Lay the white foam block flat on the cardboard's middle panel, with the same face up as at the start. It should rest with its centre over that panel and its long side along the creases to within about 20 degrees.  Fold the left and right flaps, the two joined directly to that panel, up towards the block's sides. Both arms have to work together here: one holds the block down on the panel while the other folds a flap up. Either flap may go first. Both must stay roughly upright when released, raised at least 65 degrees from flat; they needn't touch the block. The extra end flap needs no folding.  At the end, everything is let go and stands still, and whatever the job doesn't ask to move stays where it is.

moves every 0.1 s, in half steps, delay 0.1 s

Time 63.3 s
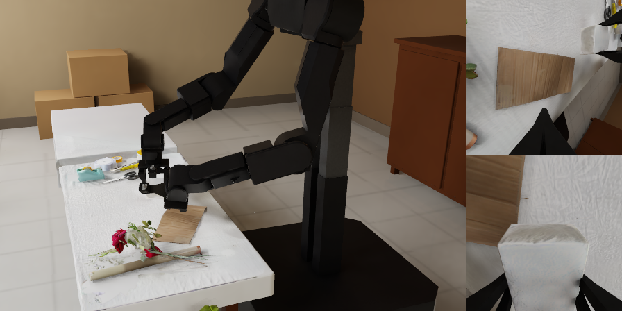C519 R431675663500600501400500493058e480594708 L454663605482573566503433574000e539609567

R516502478494538498500
R523502467494536498500
R520496462492534499500
R514492463492536499500
R514492464494536500500
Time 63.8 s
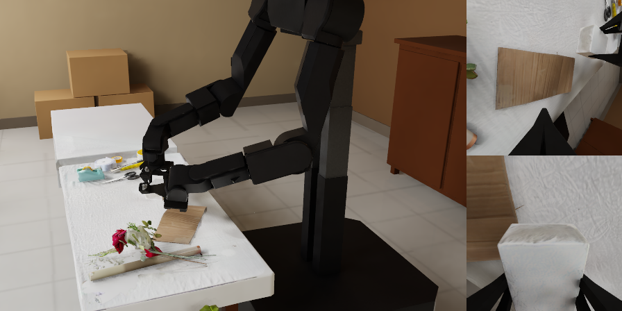C519 R435676661502600501404501526058e488600706 L454663606482573566503433574000e539609567

R519494460494536500500
R522494459492536499500
R522494459492536499500
R519494462494536500500
R519492460494536500500
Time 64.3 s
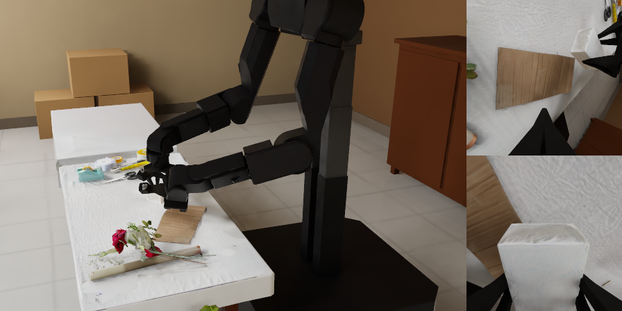C519 R439677655503600499418503558058e499607700 L454663606482573566503433574000e539609567

R521492461494536500500
R520492462494536500500
R520494464494536500500
R518494464496536501500
R521496461496536501500
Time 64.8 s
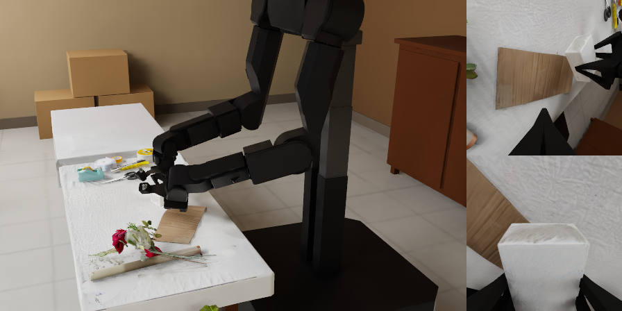C519 R444677649503600496440505580058e508611693 L454663606482573566503433574000e539609567

R524498457494536500500
R526500458494536498500
R525502462494536498500e526504466
R520502462494536500500e519502473
R519502468497534501500
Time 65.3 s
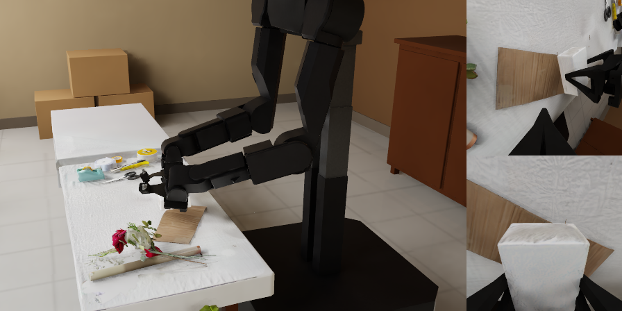C519 R450678641502600493475507596058e517614682 L454663606482573566503433574000e539609567

R520506464496534499500
R519506462494534498500
R508506482496522499500e499500491
R509512490499512497500e489500507
R506516500503508499500
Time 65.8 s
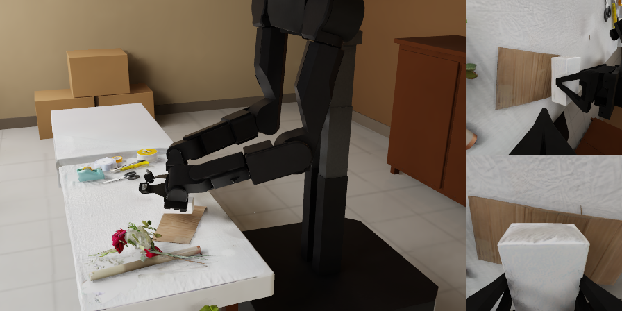C519 R454679634500599489501511599058e521614675 L454663606482573566503433574000e539609567

R505516497501512498500
R507514492499512497500
R507512485497510497500e487498502
R508512482497510497500e484498505
R502508494
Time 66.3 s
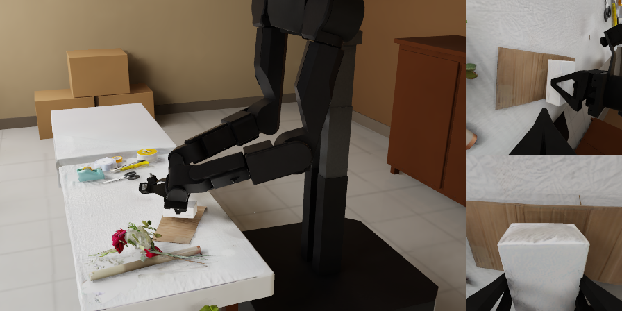C519 R456682634500599489513511599058e520614675 L454663606482573566503433574000e539609567

R495502503
R490498505
R491498501
R491498501
R491498501
R491498501
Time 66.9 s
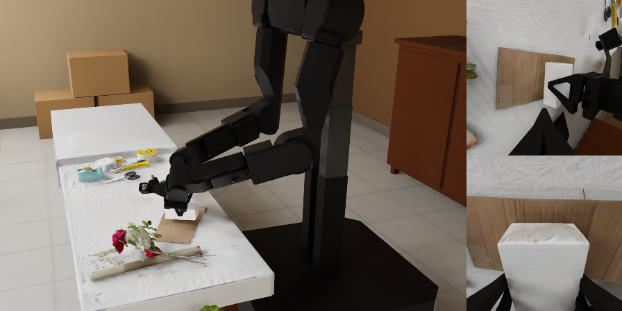C519 R457683633501599490513510599058e520614675 L454663606482573566503433574000e539609567

R492498499
R496498499
hold
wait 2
R499508504 L499502502
R498516506 L499504504
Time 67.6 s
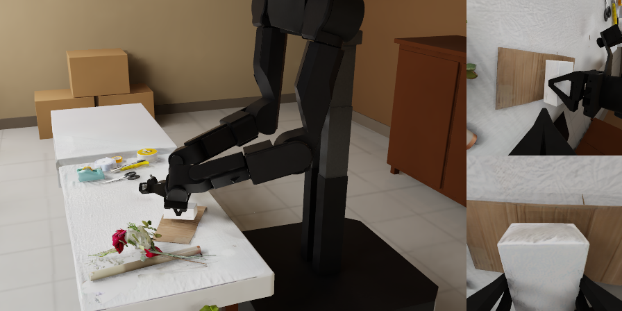C519 R456683633500600490513510599058e518614676 L454663606482573566503433574000e539609567

R497524510502498501500 L498506506502500501500
R496524511e482498517 L500510506
R499522508e479498519 L498510506
R496518511 L496508505
R501514503 L495508509
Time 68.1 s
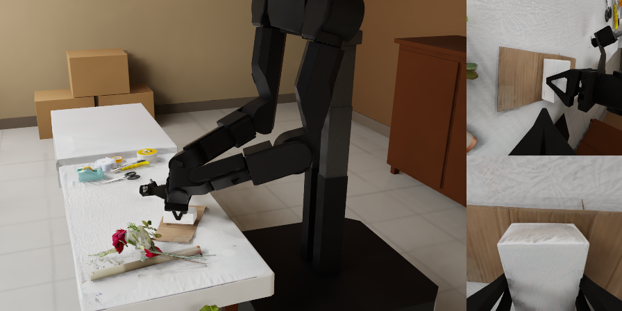C519 R455688635499600490512510599058e516613678 L454665605481572566503433574000e539609567

R503510499 L496510511
R503506497498500499514 L497510516e489496496
R503502497498500499509 L496510520e486496498
R504496499500500500524e491498516 L497510516
R504490501500500500518e489498520 L497514510
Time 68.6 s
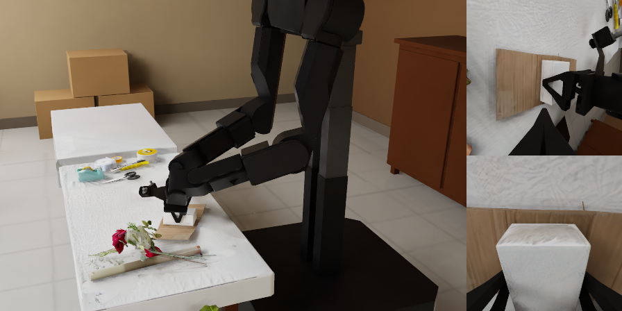C519 R456690635500599490513510599071e515613678 L453667608481572567503433574000e537609567

R494466506503496503511 L498514514
R493442502 L498512520
R492440499491500508500 L496510526
R501454509486500506500 L495510528
R512470542478502503494 L496512532
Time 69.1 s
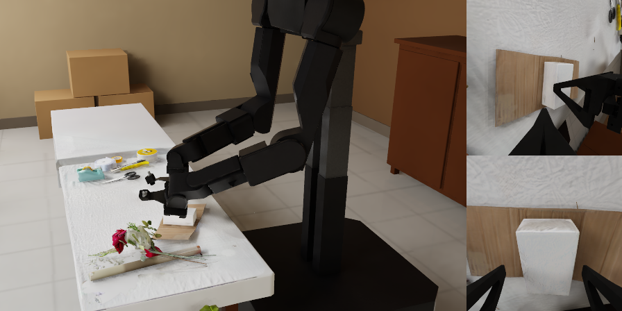C519 R454681635499599488512512599085e515613684 L453670609480572566502433574000e535608568

R510472560473502506494e547502582 L497514535
R510480579472506508488e554498589 L499516548
R509486578472504510488 L499516556
R520494569468504507488 L501516563
R531500573468504507488 L501514563
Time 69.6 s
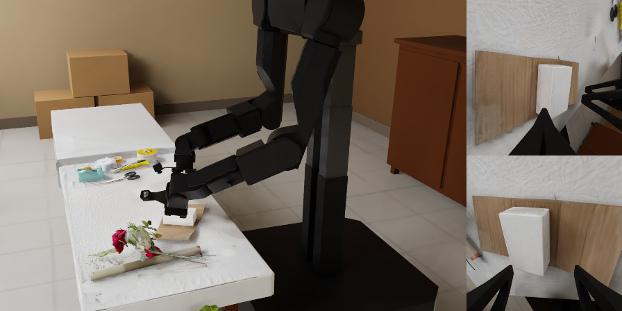C519 R458676647496592461511539592066e525613701 L452674617480572566503433574000e533608571

R540506578471506505488 L503514558e480496517
R548512578474506502488 L502516551e479494512
R534510553485504501488 L503510530
R532516550485504500488 L506510527
R535514541474502502491 L507510532
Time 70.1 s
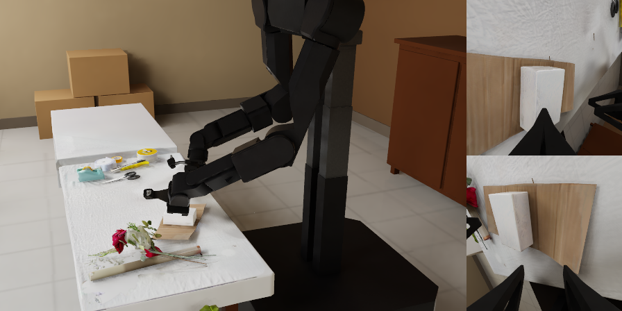C519 R465676659491579439510562578041e538609714 L453677627481572567503432574000e529608575

R535522549488504498500 L509508532
R537532548491504495500 L513512531
R526520523479502500500 L516516530
R518530523486504498500 L519522527
R511538525495504496500 L517522524e487494500
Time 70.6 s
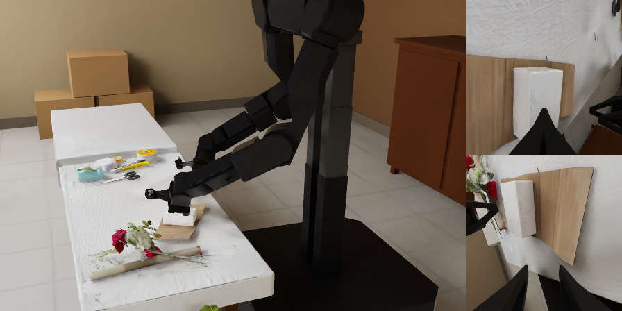C519 R470678664489566426507575565034e540607719 L453678630480572566503433574000e529608577

R506524513 L516518516e489494496
R496516507 L510514503
R493512502 L497510495
R497516503 L499510496
R499516504 L503512497
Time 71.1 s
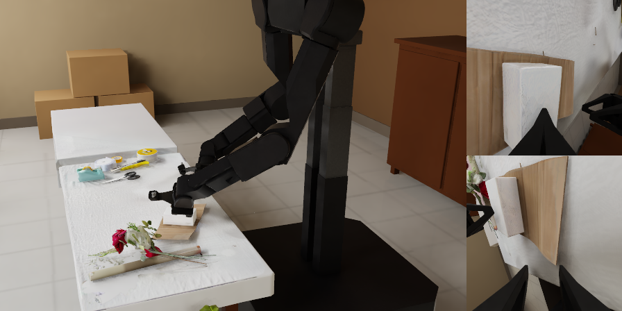C519 R472684667488564424510577563034e538607719 L455682634481571567503432573000e527607578

R501518504 L507514498
R499518502 L508516496
R502512501 L508512496
R501506503 L508510496
L507506498
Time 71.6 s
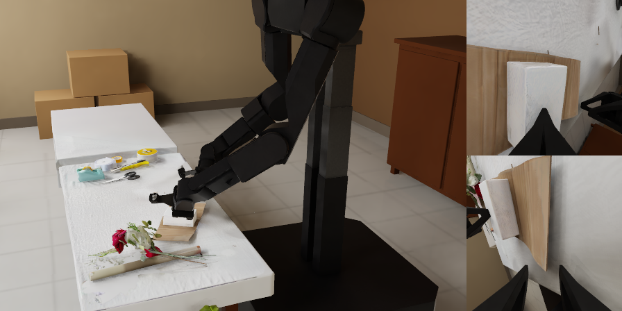C519 R471687667488564424511577563034e536608718 L455683634480571568503432573000e526607577

L506506500
L504506499e494496494
L504506501
L507506498
L504506493
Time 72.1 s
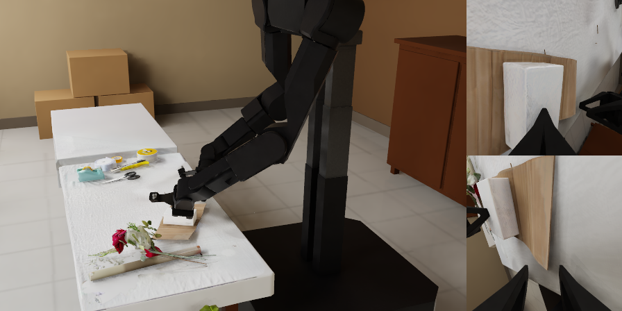C519 R472687667488564424511577563034e536608718 L456683635481571568504432573000e525606577

L504504495
L504506495
L504504495
L506504495
L504504495
L503504497
L503504497
L503504497
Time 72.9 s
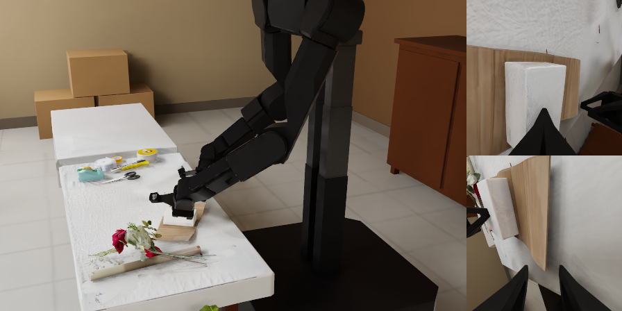C519 R472687668488564424510577563034e536608718 L456683634481571567504432573000e525606577

L503504497
L503502499
hold
R501506492
R503514484
R504512474
R505508470
R504502461
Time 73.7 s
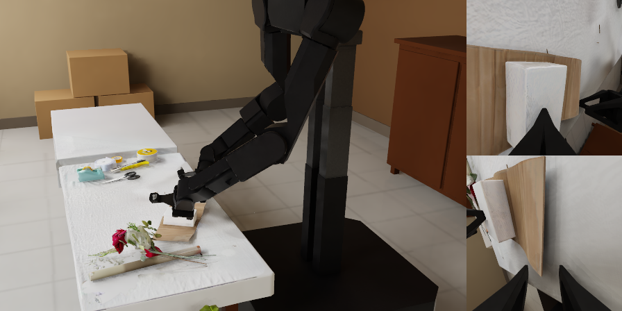C519 R471689667488565425509576565034e535608717 L456683634481571567504432573000e525606577

R504502455
R502498461496498499500
R500496466
R499488477496500501500
R503480478494500500500
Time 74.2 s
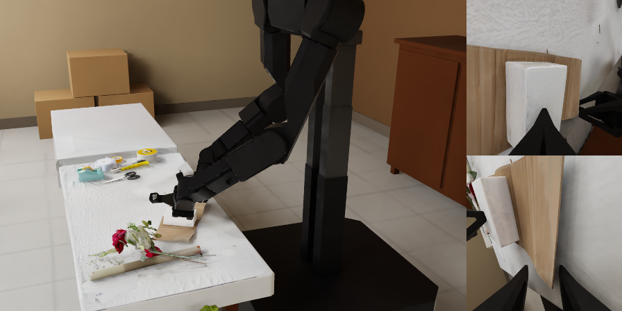C519 R470689662489565425510576564034e534609715 L456683634481571567504432573000e525606577

R503468476492500499500
R500460475491502501500
R505458470491500503500
R506456466491500503500
R502456461491502501500
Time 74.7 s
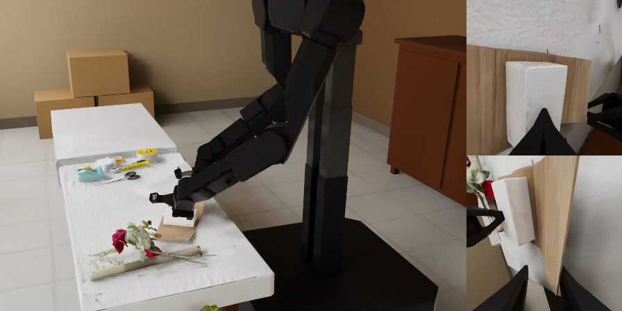C519 R470684659490563423509578562034e536609714 L456684634481572567504432573000e525606577

R499454456491502503500
R500460454492502504500
R502466454493502502500
R504476459
R505482466
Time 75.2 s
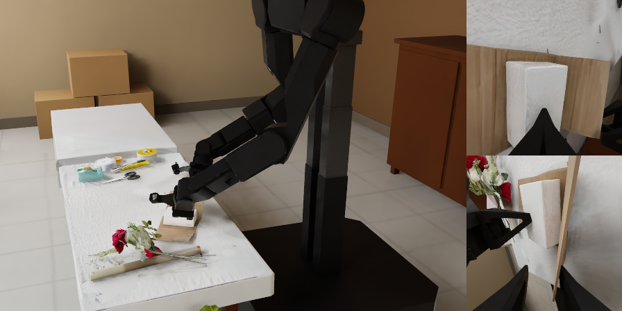C519 R468676650488559421509580559034e539610711 L456684634481572567504432573000e525606577

R505488472
R505488472
R505488470
R505488470
R505488472
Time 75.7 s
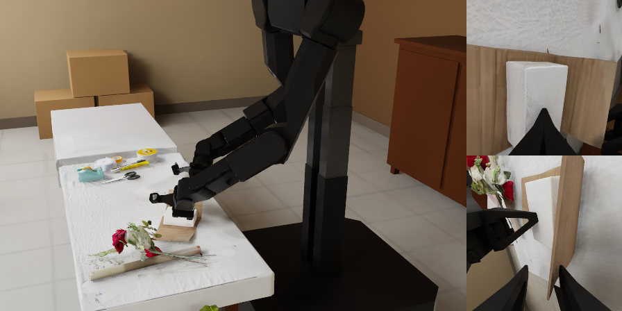C519 R468675647488560421510580559034e540611709 L456684634481572567504432573000e525606577

R503490476
R502490482
R501490484
R501490484
R501490484
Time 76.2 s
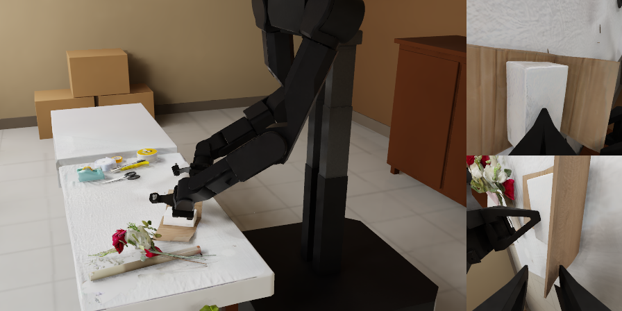C519 R469675646488559420510580559034e540611708 L456684634481572567504432573000e525606577

R500492487
R500496494
hold
hold
R502490513
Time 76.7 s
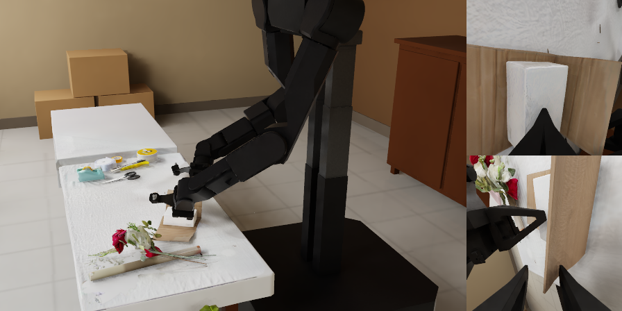C519 R469674644488558420509581558034e540611707 L456684634481572567504432573000e525606577

R504482527
R504474539508498501500 L500496500
R510478549517498499500 L500492500
R500476546527496500494 L497474495
R492472533532496500494 L496460492
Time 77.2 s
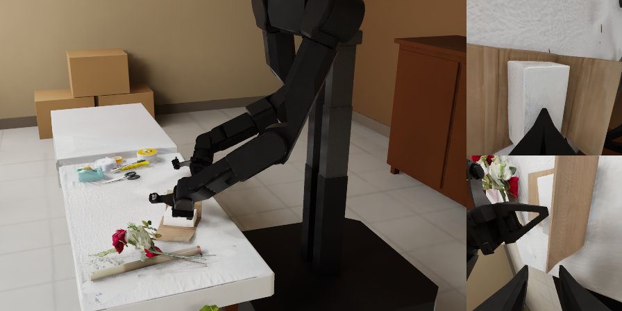C519 R470670648491564424509577564032e542610709 L456683633483573566503433574000e525606576

R479466519533492502488 L495456494503498505500
R475466513535490503488 L491454503505498506500
R468472509537490503488 L486460504504500508500e509500484
R460470502536490505491 L487472494500502506500e502496480
R462474488535490501493 L498486479492508506514
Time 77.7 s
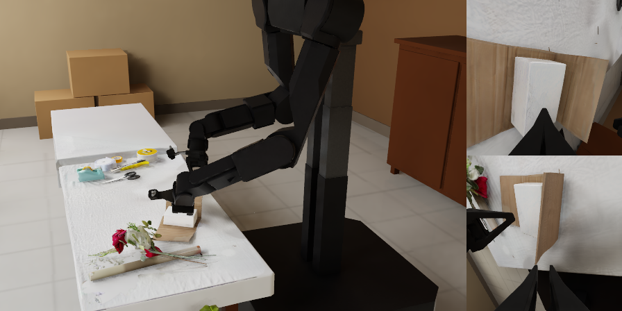C519 R466665653496586449507551586010e537611710 L457679629483574565501434575000e530608572

R464480480536490499495 L493484475492504506512
R462484469535488501500 L493478475492506506523
R463492465534490500500e405496476 L498478474492506506514
R468508456527492496500e409494469 L499480470491506508521
R469520459525490495500 L503482471493506508514
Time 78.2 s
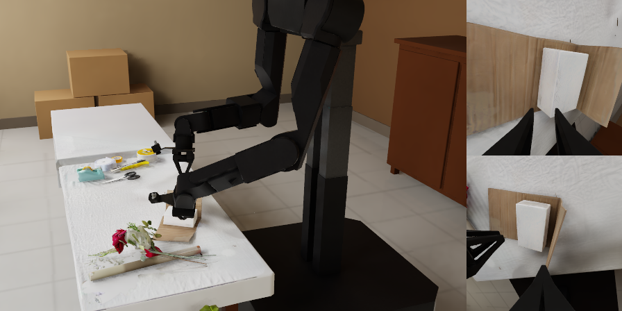C519 R457660646498597478500522597000e519612703 L459679618486580558503442581026e532607566

R467532466516498495500 L508486475492506504520
R474538456508500494500 L512490476492506504514
R490544472504500493500 L509488484494506505521
R498546493504500495500e476494490 L511490487495506503514
R503556509504502495500e483494501 L506490494497504503508
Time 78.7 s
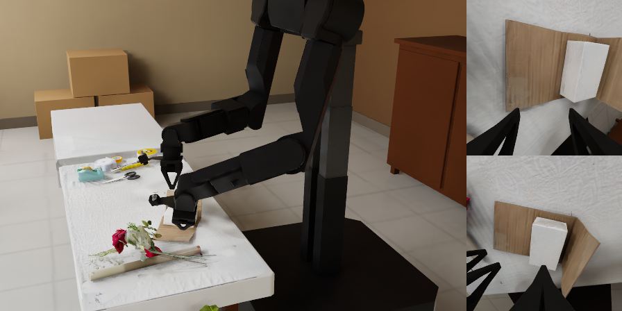C519 R450665635499599485497515599000e507611693 L461679608487585551506449586057e535606560

R501562517508500496500 L503490499
R501564523506502494500 L500494506
R503558518504502495500 L499498510
R503544516504504495500 L498498512
R506536508502504494500 L499506510
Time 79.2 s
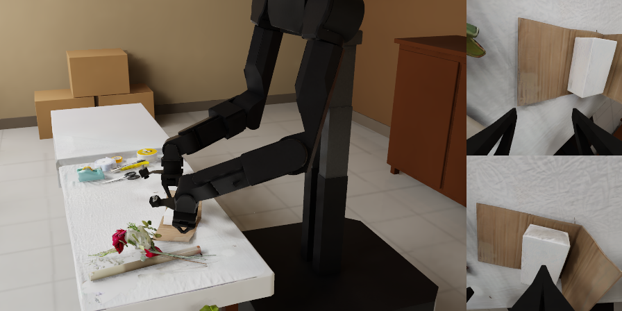C519 R450676636499599487496513599000e505610692 L462679604487586550507451587060e536606558

R502530507 L495510509
R501524509 L495508509
R503520511 L491504514
R503518509 L484500518503502505500
R504518508 L483500515
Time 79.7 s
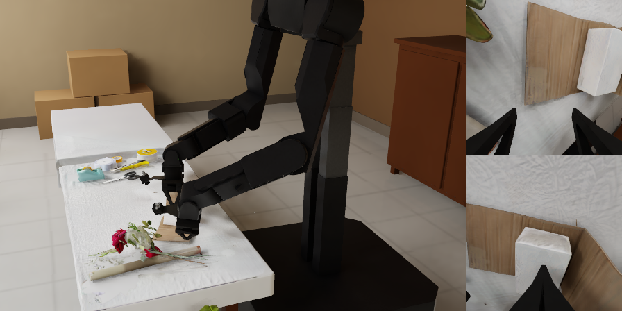C519 R450681636499599487497513599000e505610691 L464683603488586550506451587060e536606558

R504514508 L481492515503502505500
R506516508 L477490518503502505500
R507518511 L475490519502504507500
R509516511 L476488522502504507500
R509514511 L475482526505502506500
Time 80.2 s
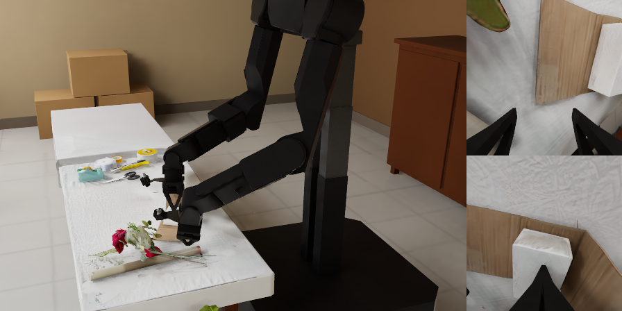C519 R450683637499599487497513599000e505610690 L465687601489587549506452587060e535605558

R507512511 L476480528505502506500
R509512511 L476480528505502506500
R507512511 L474478529504502508500
R507512511 L474478529504502508500
R508510509 L478480524505502506500
R506506506 L485486514
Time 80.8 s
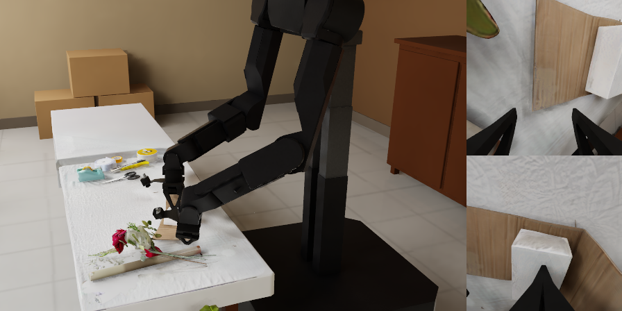C519 R450683637500599487498513599000e505610690 L464687603488586549506451587060e534605558

R503504503 L490492505
L497496503
L497496501
L497496501
hold
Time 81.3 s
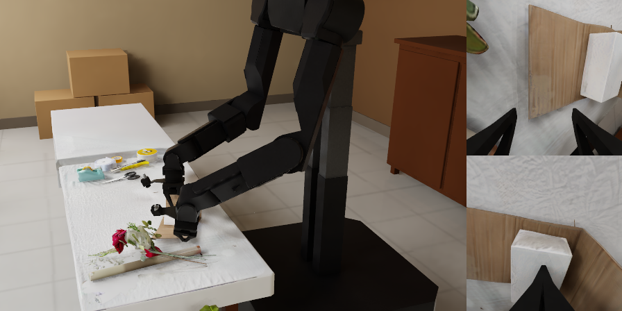C519 R450684638500599487498513599000e505610690 L462685604487586550508451587060e533605559

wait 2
R500502500 L501506504500502500500
R500504500 L501514509
R502504501 L502520513
L507526511497502497500
L513522511497504497500
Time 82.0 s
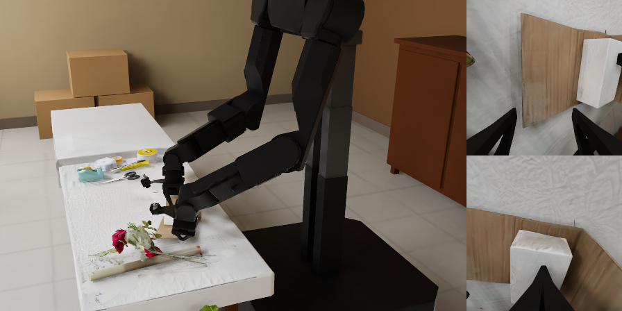C519 R450684638500599487498513599000e505610690 L461686606485585551509450586060e532605560

L515516513497504497500
L512512514
L513510519
L514504515501502496500
L517496514503500497500
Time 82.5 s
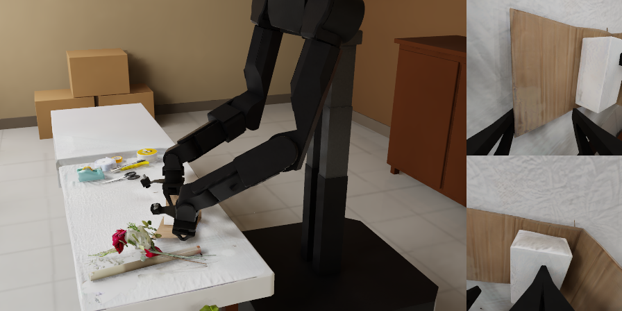C519 R450684638500599487498513599000e505610690 L461687609486585550509451586061e531605562

L515486513509498497500
L515476517518496497500
L521480513522494497500
L525482512525494495500
L523486507521492492493
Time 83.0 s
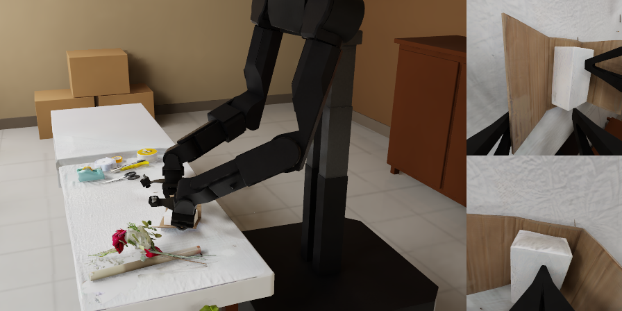C519 R450684638500599487498513599000e505610690 L459679614485578561507439579061e532606563

L519486506521492492493
L518488510523492495487
L517494514523492495491
L518502516521492494487
L517510518517494493492
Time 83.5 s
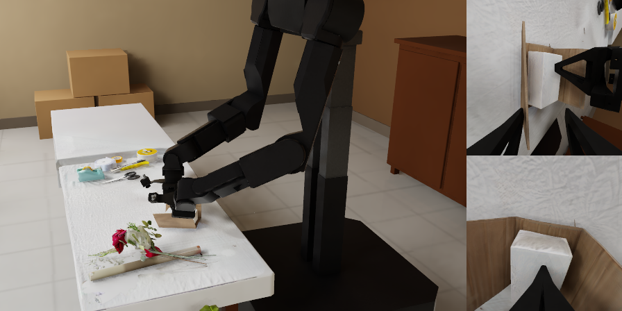C519 R450684638500599487498513599000e505610690 L458672617482564575502424565043e535607563

L522516517511496491500
L523516520507498492500
L522514517504498493500
L525516521504498493500
L526516519504498495500
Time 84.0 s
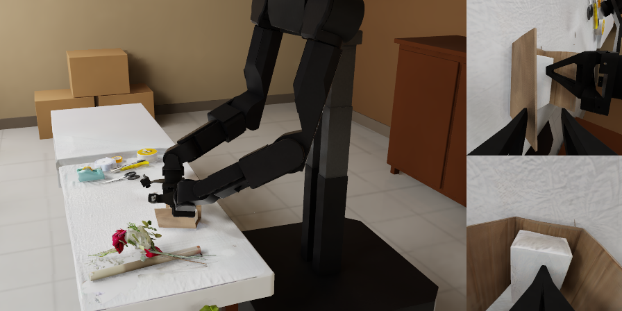C519 R450684638500599487498513599000e505610690 L458671620481559578500420560037e535607565

L526516519504500495500
L526514519502500494500
L523512520
L526514519
L523512514
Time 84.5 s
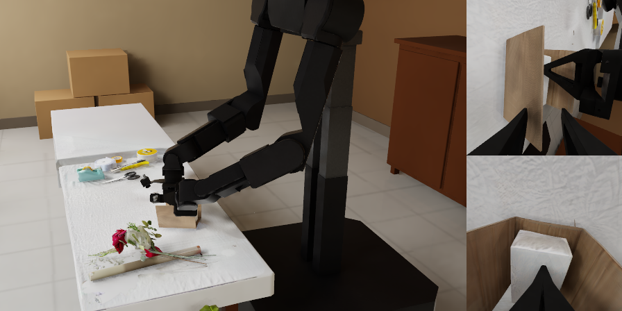C519 R450684638500599487498513599000e505610690 L459672623481558579499419559037e535608566

L522512509
L522514509
L523514507
L523514507
L519512506
L510506503
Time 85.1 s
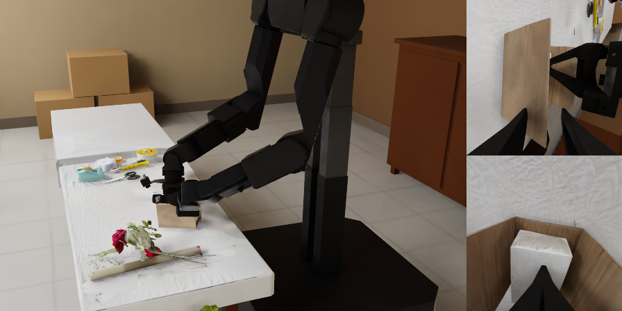C519 R450684638500599487498513599000e505610690 L461673624481558579497419559037e536609567

hold
hold
hold
R502498501 L499492485
R502494501 L497484470
R500482500 L490474451
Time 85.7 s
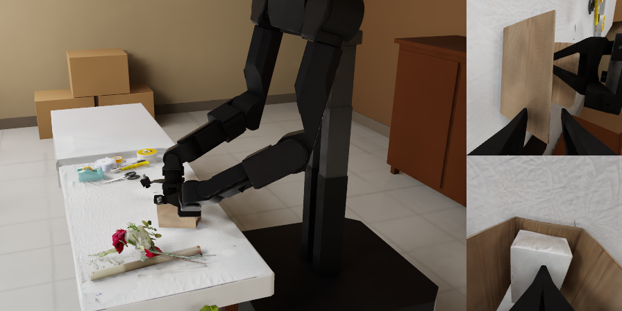C519 R450684638500599487498513599000e505610690 L462673624483558580497419559037e537609567

R500472500 L489472436
R497450497 L487472422497496501510
R493430496498498506500 L486468426497496501510
R488420498498496508500 L483460434497496503521
R488416498497496510500 L481454435498496506516
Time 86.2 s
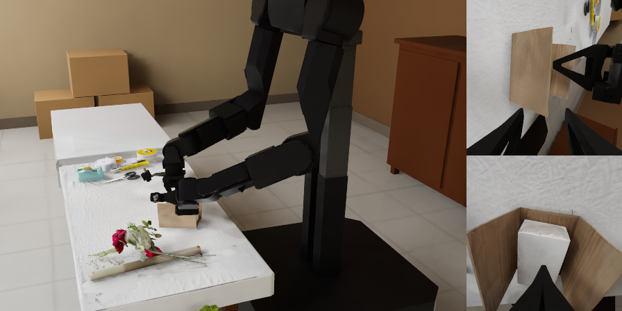C519 R452676638504599488500512599000e506610692 L461666615485557580497418558048e539608561

R492426504498496508530 L483460442498496506524
R498440508498496508530 L487474450497496503516
R496452511500498506523 L487478460499498502509
R499460510498498506500e482488536 L488480465
R498468506498496506500e479486533 L488484465
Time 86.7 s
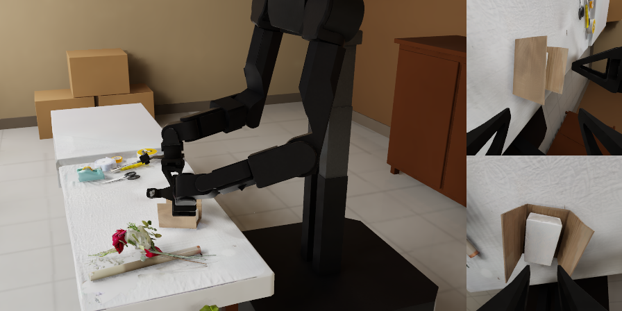C519 R452663639503599487500513599030e505610697 L460660609484557581497418557074e541607557

R493468510501494509530 L487486467497496503515
R489468503498498508530 L487488469497496503515
R492468499498498506518 L488488471497496503509
R492470506e473484527 L488486471
R489470507499498508500e466480533 L489486469
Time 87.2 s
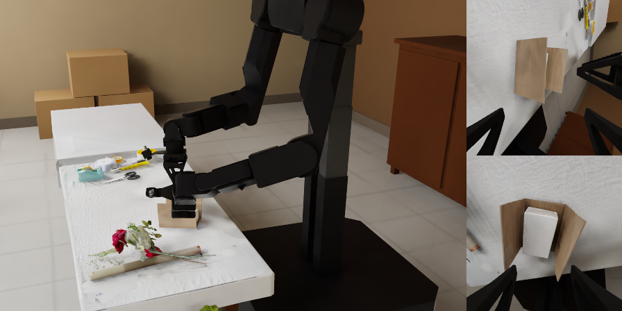C519 R453660641504599488500512599060e503608701 L460659607483557581497418557088e541607556

R483468507499494510500 L489488469
R489472496498496508500 L490490472
R494480492496496505500 L489492474
R494484492496496505500 L489492475
R494484494 L489492475
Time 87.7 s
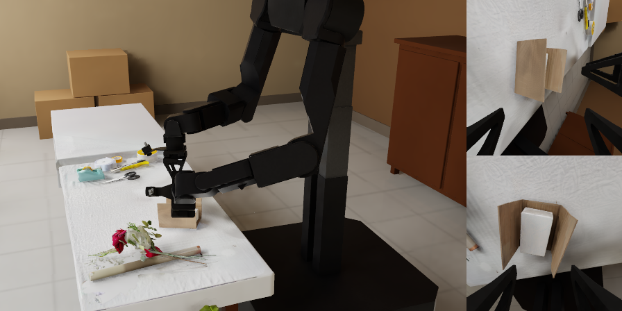C519 R453658643503599488499512599060e499606705 L460658606483557580497418558088e542606556

R494484494 L491494476
R494484494 L491494481
R495488496 L491492489
R496492501 L491492495
R496496501 L492492498
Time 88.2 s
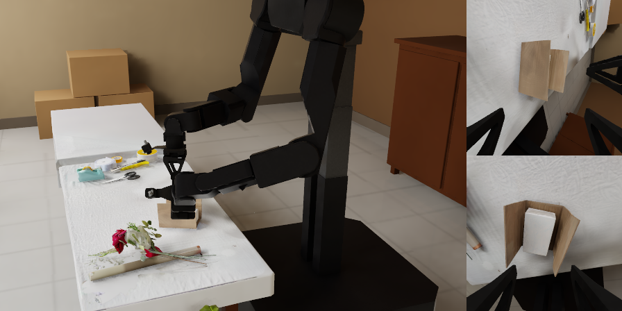C519 R452656642501599487498513599060e499606705 L460658604482558580497419558088e542606555

R496498499 L495496496
hold
hold
hold
hold
